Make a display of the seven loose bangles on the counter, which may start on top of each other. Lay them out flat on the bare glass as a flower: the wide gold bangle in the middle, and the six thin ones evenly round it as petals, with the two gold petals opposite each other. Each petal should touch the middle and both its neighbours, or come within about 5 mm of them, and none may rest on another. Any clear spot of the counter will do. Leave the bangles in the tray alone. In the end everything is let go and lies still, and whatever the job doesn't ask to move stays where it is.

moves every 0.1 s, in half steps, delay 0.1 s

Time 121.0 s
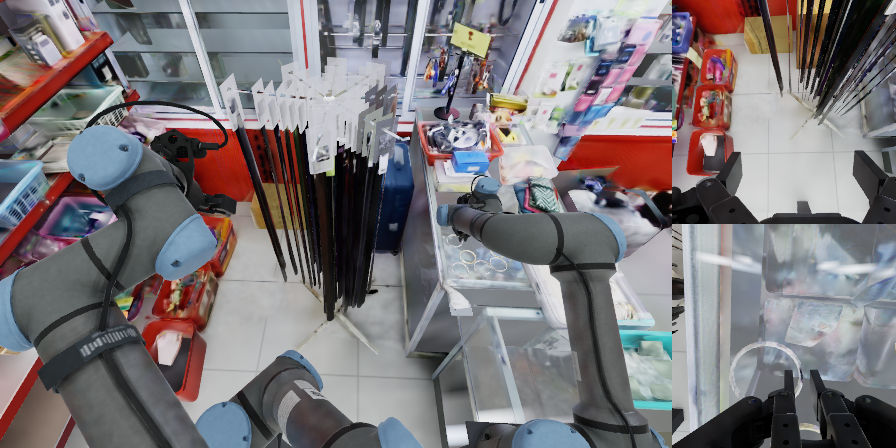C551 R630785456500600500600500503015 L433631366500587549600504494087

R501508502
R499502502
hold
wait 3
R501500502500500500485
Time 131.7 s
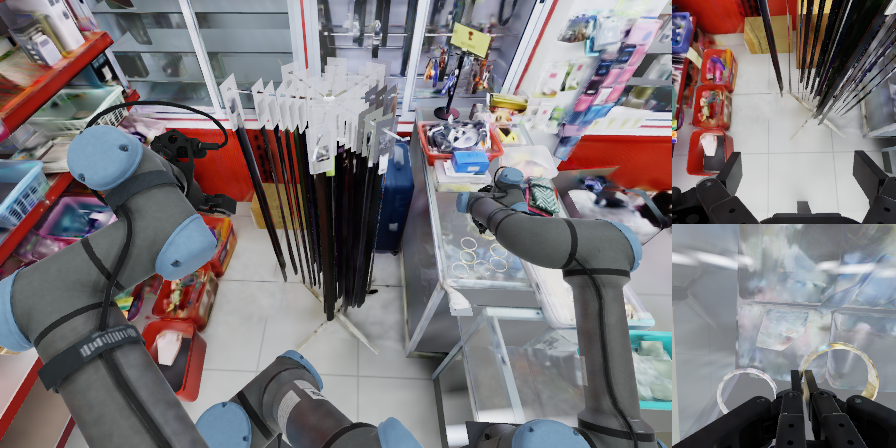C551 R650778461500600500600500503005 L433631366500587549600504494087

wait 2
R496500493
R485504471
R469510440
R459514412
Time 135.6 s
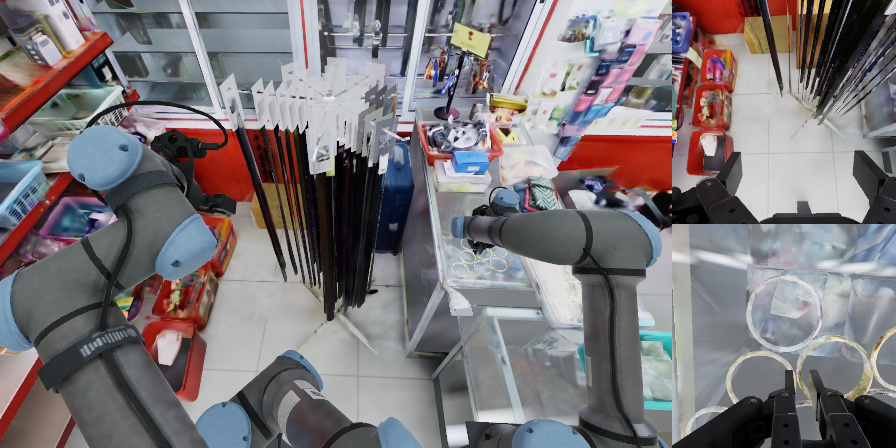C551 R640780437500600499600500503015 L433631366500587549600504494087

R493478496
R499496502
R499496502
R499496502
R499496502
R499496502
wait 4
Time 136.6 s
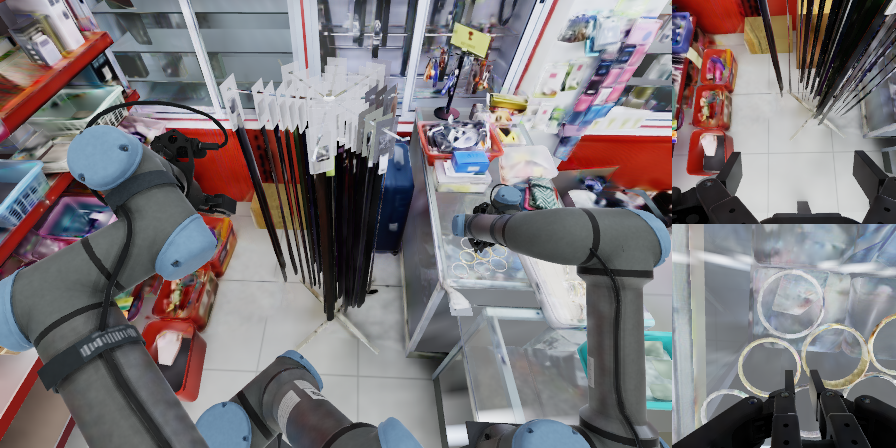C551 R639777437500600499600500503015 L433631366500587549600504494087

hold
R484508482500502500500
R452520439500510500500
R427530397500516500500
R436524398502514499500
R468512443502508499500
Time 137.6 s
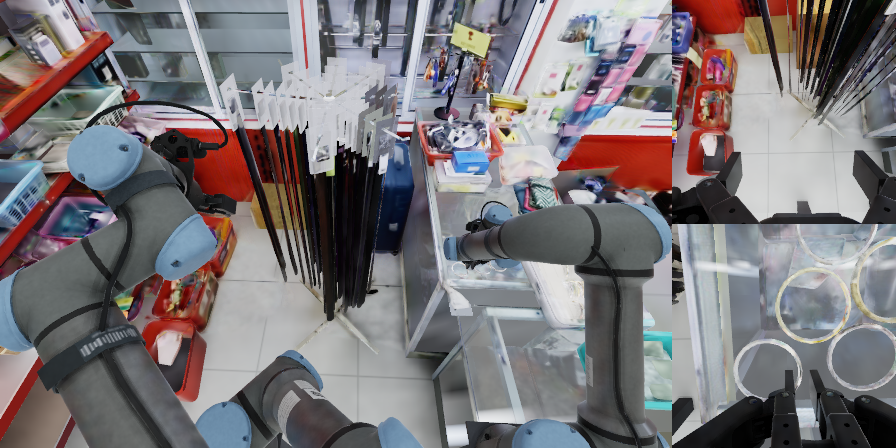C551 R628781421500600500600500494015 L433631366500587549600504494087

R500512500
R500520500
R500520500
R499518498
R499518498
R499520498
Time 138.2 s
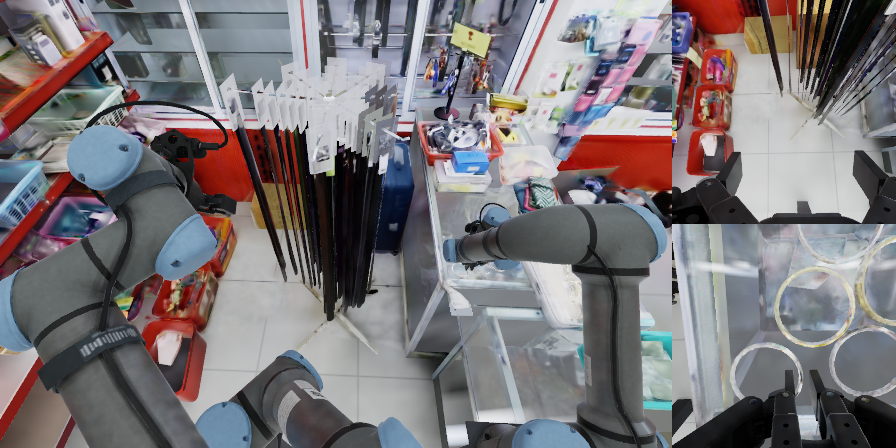C551 R627785421500600500600500494015 L433631366500587549600504494087

R500512500
R500508500
R499504498
R499504498
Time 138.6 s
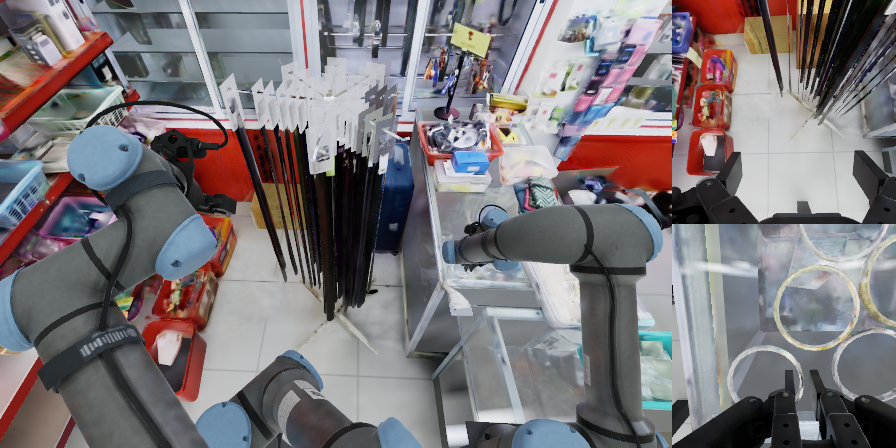C551 R627786421500600500600500494015 L433631366500587549600504494087

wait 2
R499502498498500501485
R499502498498500501485
R500502500500500500486
R502502499500500500495
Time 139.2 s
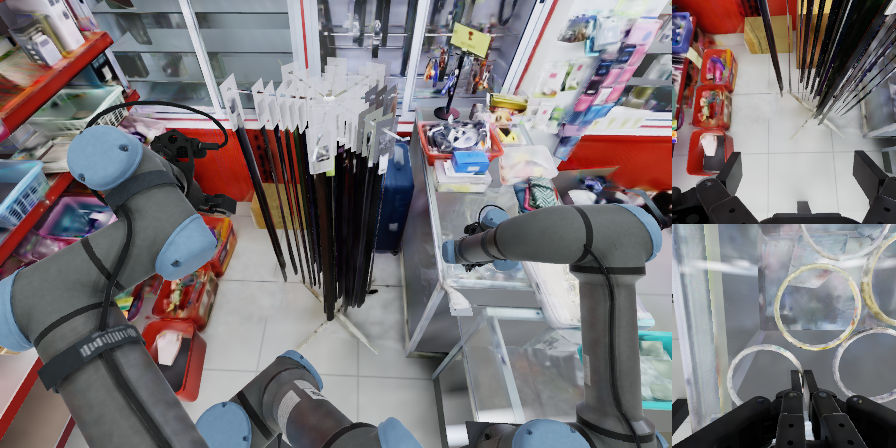C551 R627786421500600500600500494005 L433631366500587549600504494087

R501502498500500500495
R501502498498500501495
hold
hold
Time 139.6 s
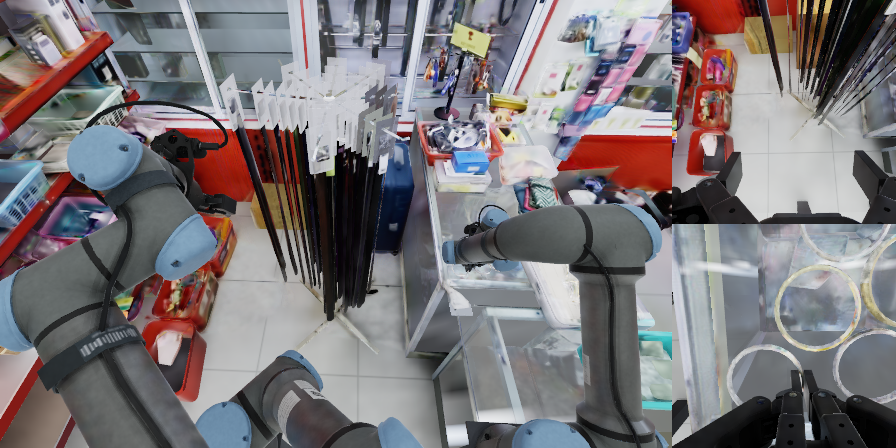C551 R627786421500600500600500494005 L433631366500587549600504494087

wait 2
R501492498
R501482498
R501464498
R501450502
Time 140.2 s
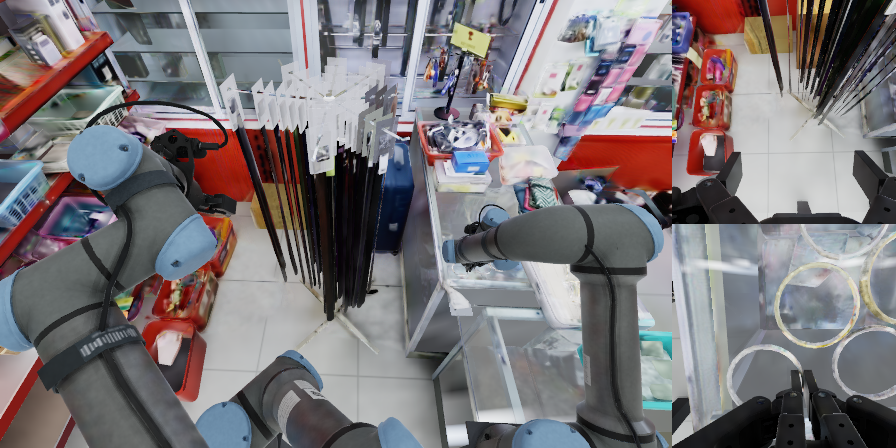C551 R627784420500600499600500494005 L433631366500587549600504494087

R501462502
R501482502
hold
hold
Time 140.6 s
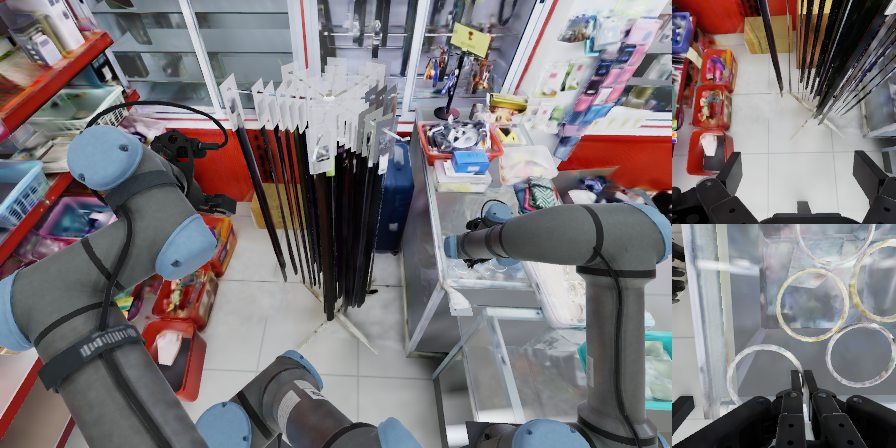C551 R627779421500600499600500494005 L433631366500587549600504494087

R507498510
R524502537
R547506573
R572510599
R592508612
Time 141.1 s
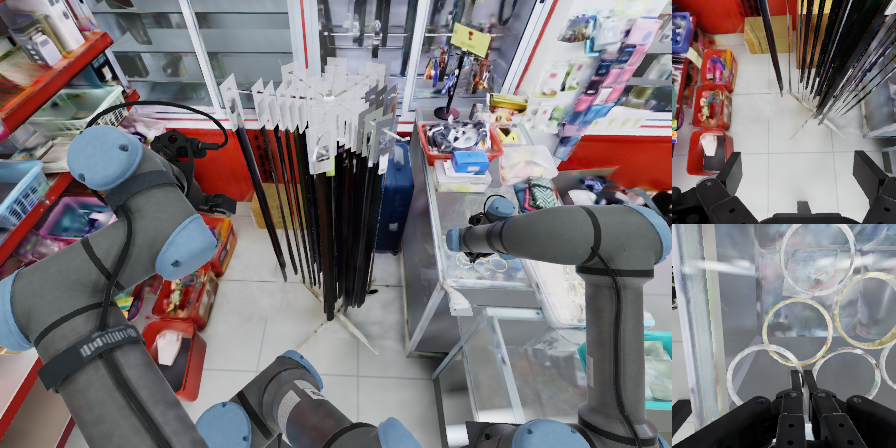C551 R635780432500600500600500494005 L433631366500587549600504494087

R605506612
R607506599
R602504582
R585502560
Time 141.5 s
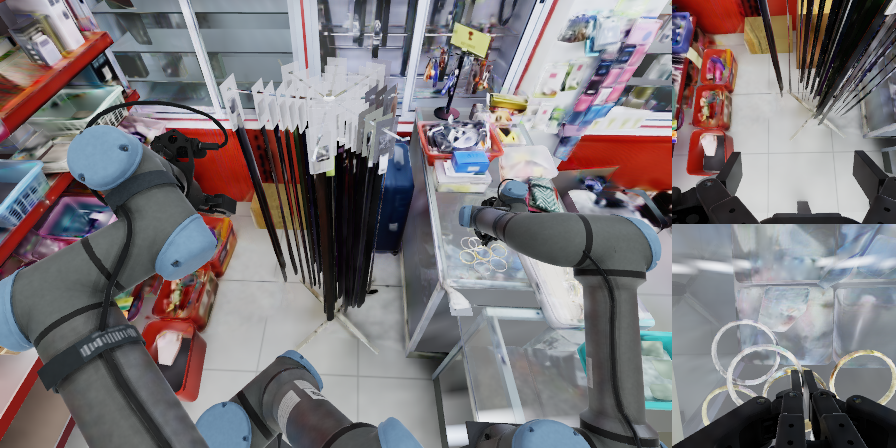C551 R654780451500600500600500494005 L433631366500587549600504494087

R557502535
R526502515
R507504502
hold
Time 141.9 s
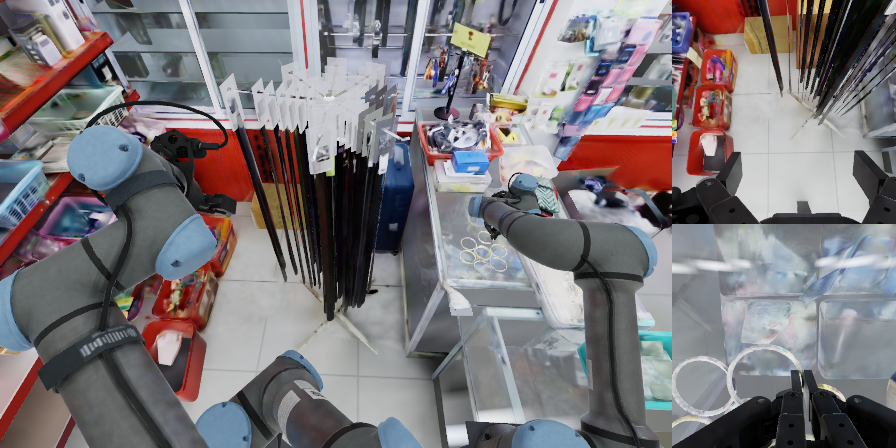C551 R661780455500600500600500494005 L433631366500587549600504494087

hold
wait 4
R500512500
R500522500
R500528500
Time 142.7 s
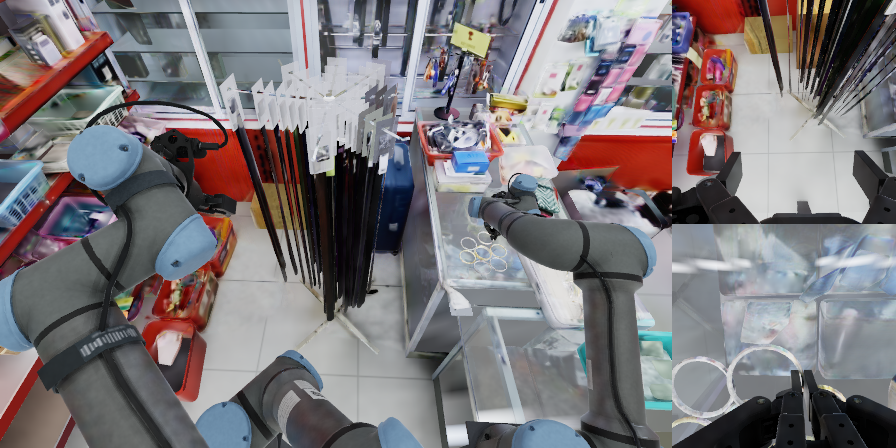C551 R661782455499600499600500494005 L433631366500587549600504494087

R498526501
R498516501
R499508502
hold
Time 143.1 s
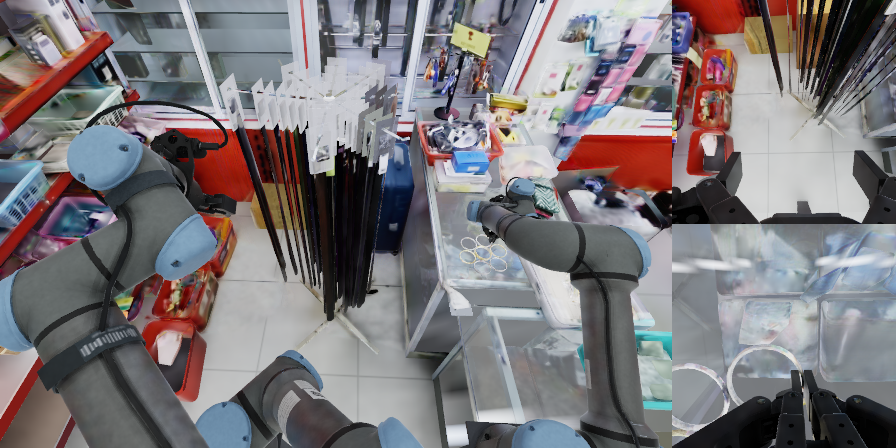C551 R661786455499600499600500494005 L433631366500587549600504494087

hold
R500500500500500500514
R500500500500500500510
R500500500500500500510
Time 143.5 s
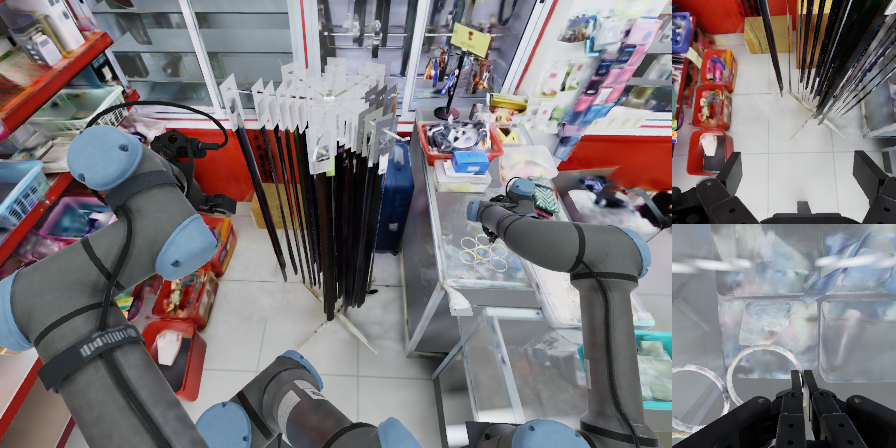C551 R661786455499600499600500494015 L433631366500587549600504494087

hold
hold
hold
hold
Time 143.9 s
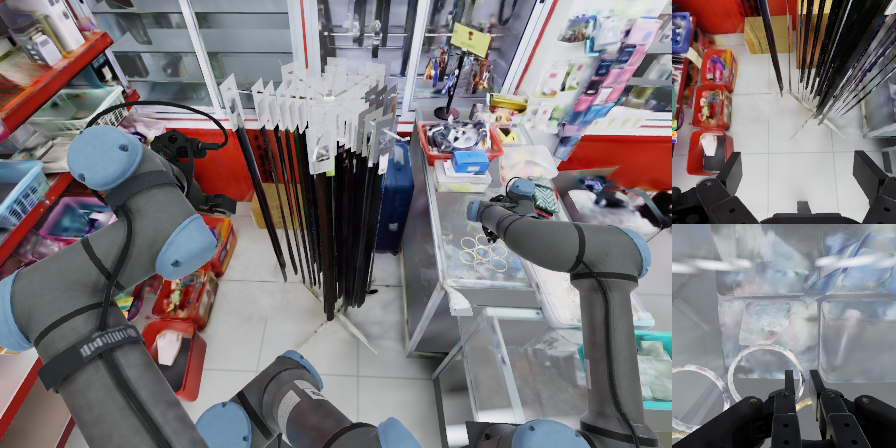C551 R661786455499600499600500494015 L433631366500587549600504494087

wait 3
R500492500
R500482500
R498456486
R498434471
R497422455
R499420448
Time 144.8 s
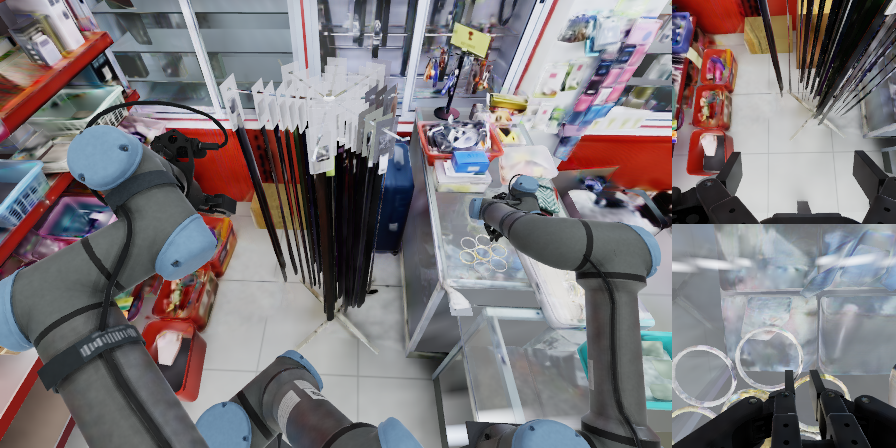C551 R660777450499600499600501494015 L433631366500587549600504494087

R499420440502500499540
R499420435502500499540
R498422432502500499540
R499422429500500500540
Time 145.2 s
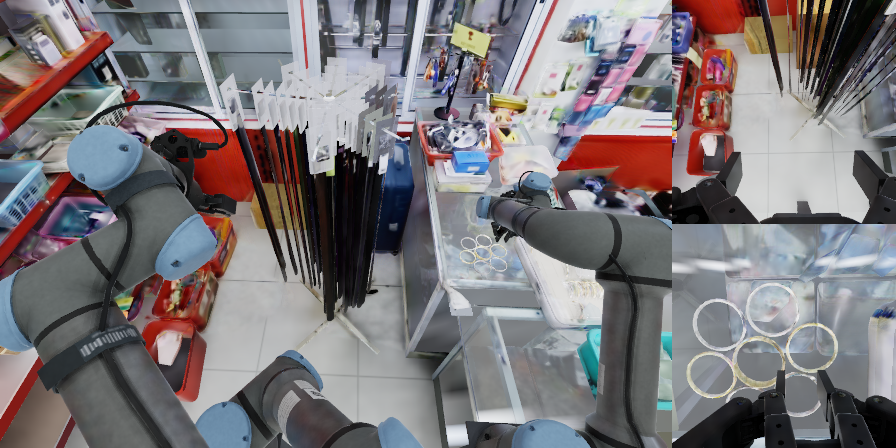C551 R660765440499600500600501494033 L433631366500587549600504494087

R499448454500500500540
R501474481499500498537
R502496499501500498525
R502498499500500500513
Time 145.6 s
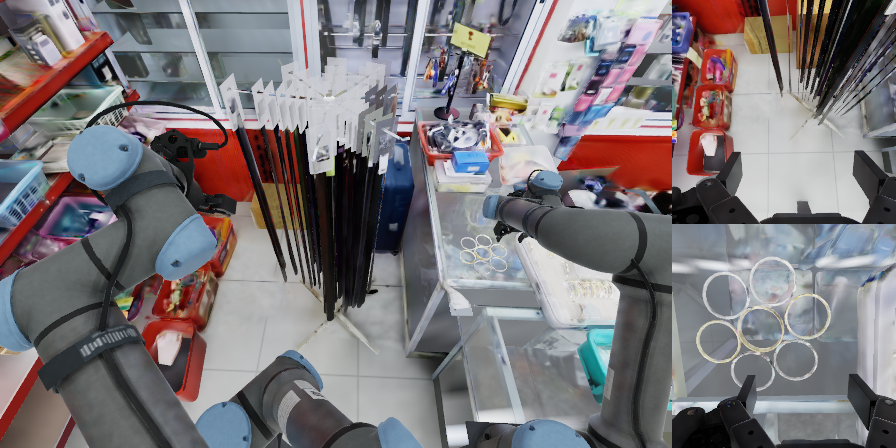C551 R659757433500600499600500494086 L433631366500587549600504494087

hold
R501496502
hold
hold
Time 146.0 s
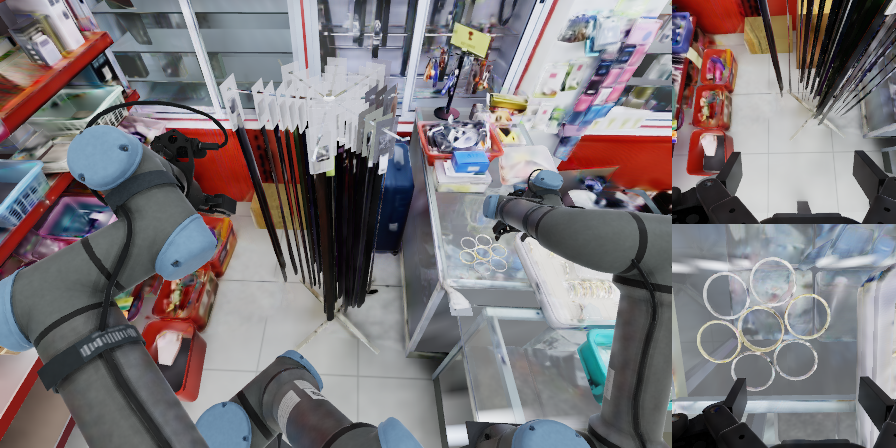C551 R660756433500600500600500494088 L433631366500587549600504494087

hold
hold
hold
hold
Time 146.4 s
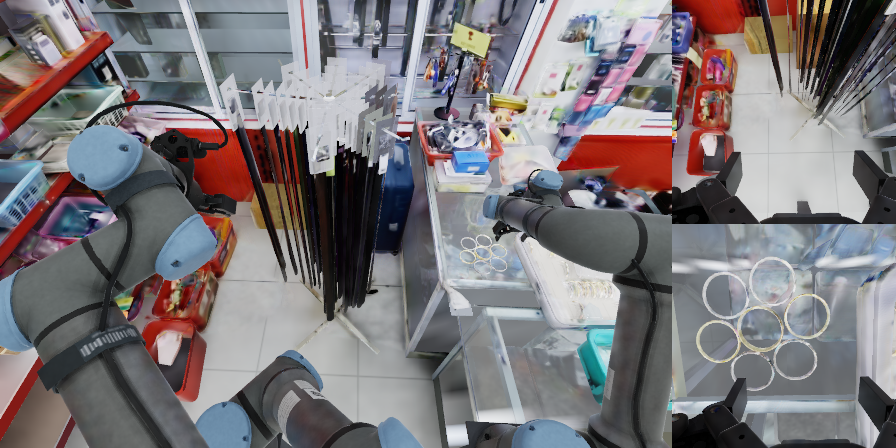C551 R660756433500600500600500494088 L433631366500587549600504494087

hold
hold
hold
hold
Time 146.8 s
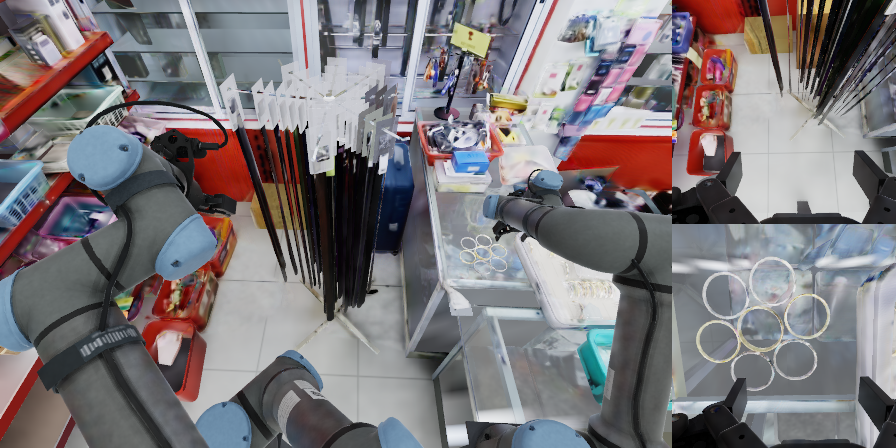C551 R660756433500600500600500494088 L433631366500587549600504494087

hold
hold
hold
hold
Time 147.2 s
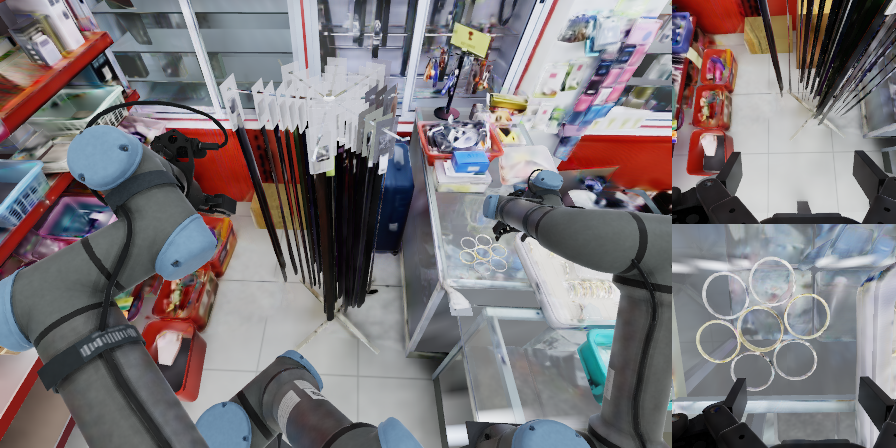C551 R660756433500600500600500494088 L433631366500587549600504494087

done
